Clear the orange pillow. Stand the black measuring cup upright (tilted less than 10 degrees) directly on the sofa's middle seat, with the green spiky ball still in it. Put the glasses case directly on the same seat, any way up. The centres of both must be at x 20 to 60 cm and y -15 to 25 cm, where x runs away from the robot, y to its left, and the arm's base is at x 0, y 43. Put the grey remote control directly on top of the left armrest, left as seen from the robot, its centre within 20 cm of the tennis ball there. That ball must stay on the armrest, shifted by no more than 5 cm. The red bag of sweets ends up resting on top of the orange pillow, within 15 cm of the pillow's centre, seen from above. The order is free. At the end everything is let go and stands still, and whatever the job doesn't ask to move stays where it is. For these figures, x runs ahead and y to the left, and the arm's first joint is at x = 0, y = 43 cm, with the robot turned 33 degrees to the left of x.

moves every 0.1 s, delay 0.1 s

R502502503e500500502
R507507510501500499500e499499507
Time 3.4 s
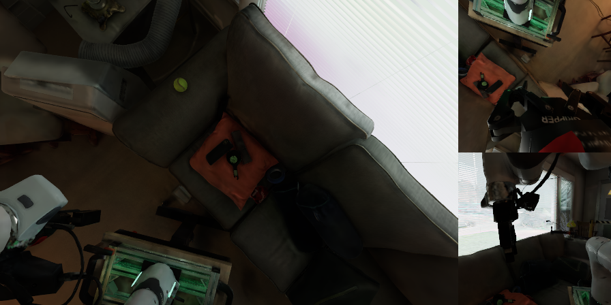C586 R405619221482597485402482502089e419544111

R516515522503501499500e498497516
R529525536505501497500e497496526
R544536548506501496500e497495537
R557547556507501495500e498495548
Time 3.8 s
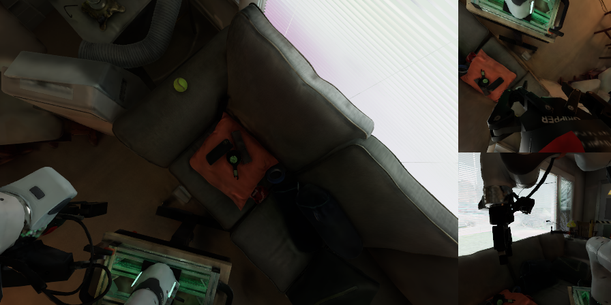C586 R409622227482598489402483503089e419543115

R567557560507500494500e502496557
R576566562508499493500e507499563
R584573560508498492500e513503568
R590578556509497492500e521507571
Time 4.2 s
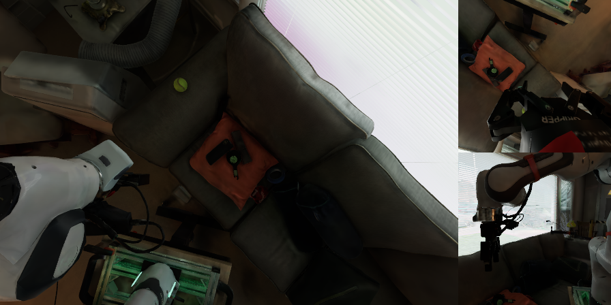C586 R430638244488599499401488504089e421542130

R594582550509496492500e529513571
R597585542509495492500e538518569
R598587533509494492500e545524565
R597588525510494493500e554529560
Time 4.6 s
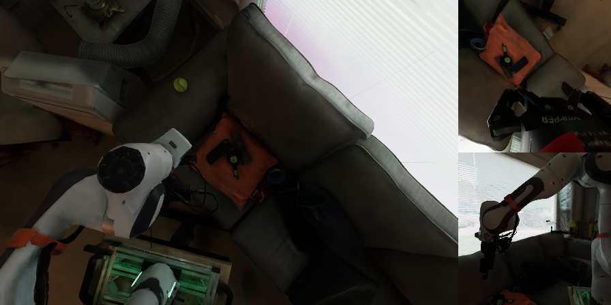C586 R459663257497600508400496501089e430545149

R592587518511493494500e561535553
R584584511511493494500e564539545
R575580505512493494500e565543536
R565574500512494495500e565545527
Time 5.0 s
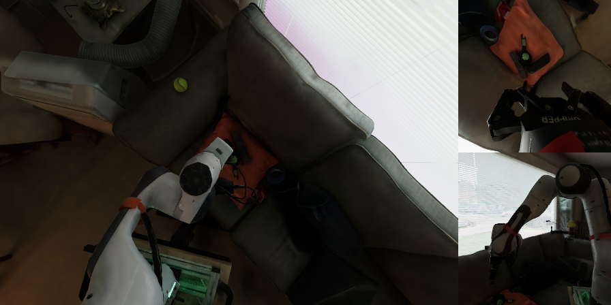C586 R485686259503598518400504497089e444553162

R556568496512495495500e562545519
R548560493512496496500e558545511
R540551492511496496500e553542505
R533542493511497496500e546539501
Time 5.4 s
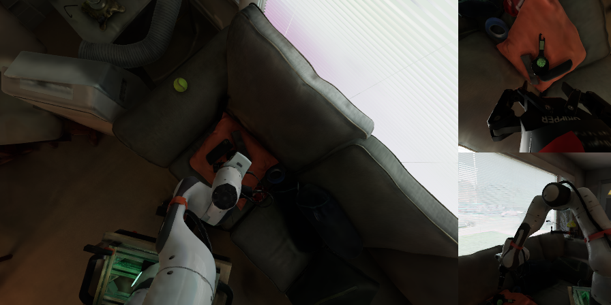C586 R505710255508595530401511493089e464567169

R525533494509497497500e538533498
R518524496508498498500e529526496
R511514500506498498500e520518497
R506506503504498499500e511510498
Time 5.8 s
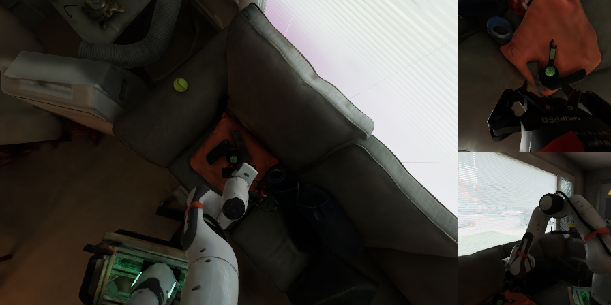C586 R513721250511592537401515494089e475576168

R502500504502498499500
R501497505
R501497503
R501498501
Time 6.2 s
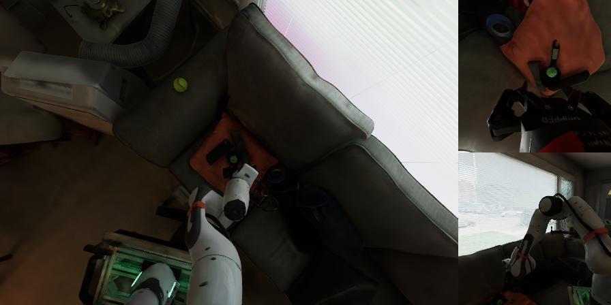C586 R514722251512591539401515493089e477579168

hold
hold
hold
hold
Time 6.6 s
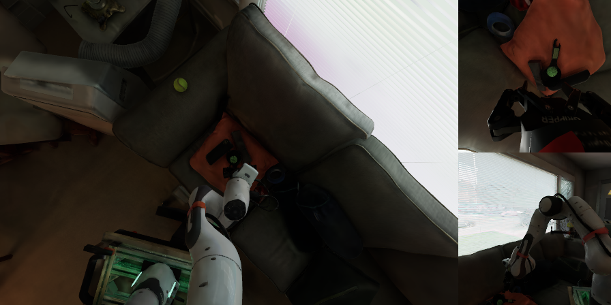C586 R514722251512591539402516492089e477579168

hold
hold
hold
hold
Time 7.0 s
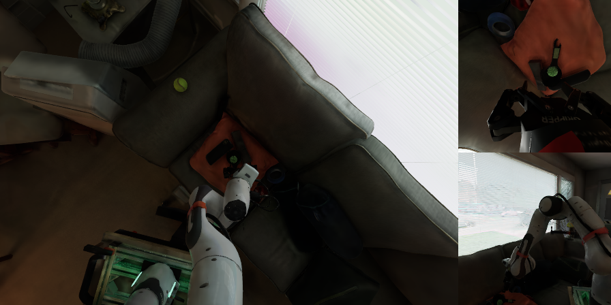C586 R514722251512591540402516492089e477579168

R498505506499502498460
R497510511497503497460
R498516515496504495460
R500520519495504494460
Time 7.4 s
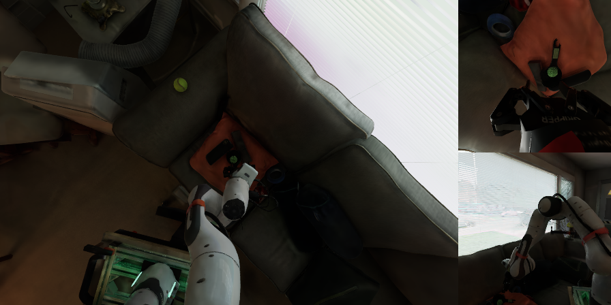C586 R514723252513591538402517493073e475579171

R503522519497504496460
R507523517498503497466
R510518512500503498475
R513517509500503499485
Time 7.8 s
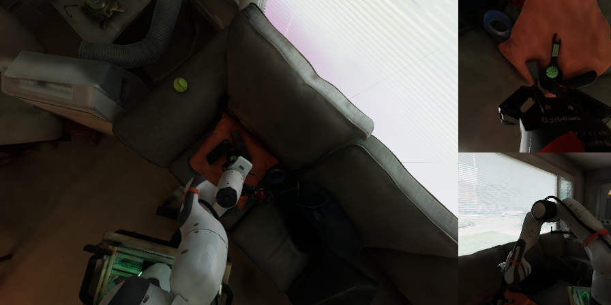C586 R512728256516592535402520494040e470583180

R512516508500503499494
R509514509
R507512509
R506510509
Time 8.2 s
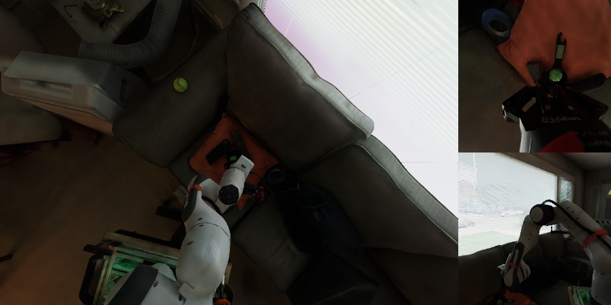C586 R514734257517592535402520495025e471588182

R505509509
R505509508
R505509508
R505509508
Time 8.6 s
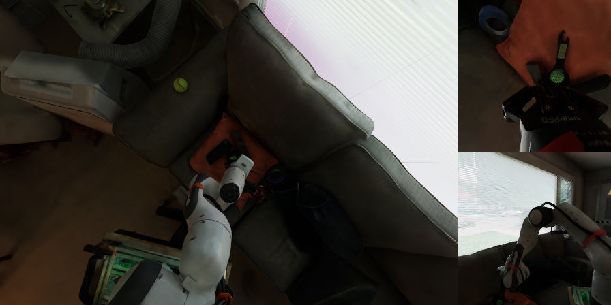C586 R515736258517592535402520495025e472590183

R505506507
R505504506
R504502505
R504501504
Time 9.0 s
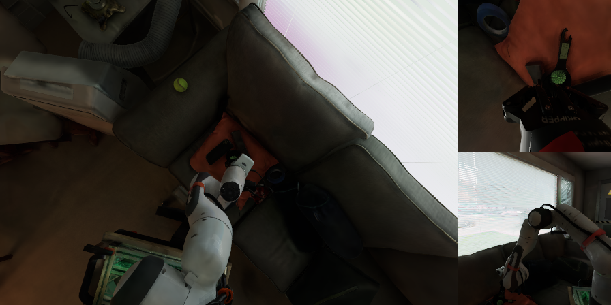C586 R515738259517592535402520495025e472592184

R503500503
R503500503
R502500503
R501501503
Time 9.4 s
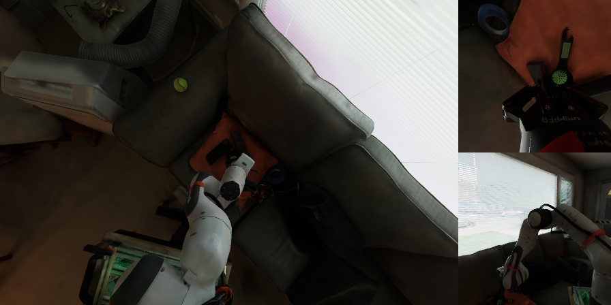C586 R516738259518592535402520496025e472592184

hold
hold
hold
hold
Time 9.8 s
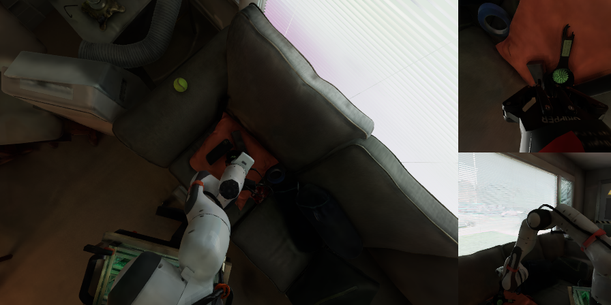C586 R516738260519592534402521497025e471593185

hold
hold
hold
R499499499500499500476
R499499499500499500476
